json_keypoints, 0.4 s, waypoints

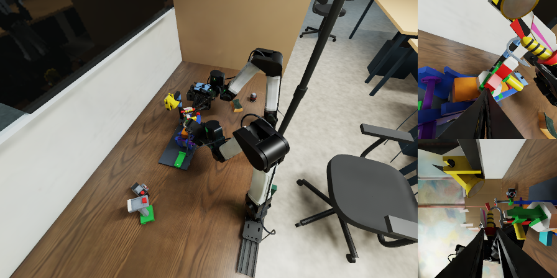R 374 -75 210, 31 95 0, 2 -1 -100, 21. L 369 -19 131, 82 -51 -26, -35 -80 49, 0. Camera 117 508 782, 19 -59 -79, -95 -31 0
{"right": {"points": [337.2, -188.9, 210.1, 373.6, -74.5, 230.4, 374.2, -74.8, 189.3]}, "left": {"points": [271.0, 42.1, 162.1, 365.8, -27.4, 136.2, 372.7, -11.4, 126.4]}}

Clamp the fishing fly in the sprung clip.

{"right": {"points": [338.8, -189.9, 211.2, 375.1, -75.5, 230.2, 375.9, -75.8, 192.1]}, "left": {"points": [271.0, 42.1, 162.2, 365.8, -27.4, 136.2, 372.7, -11.4, 126.4]}}
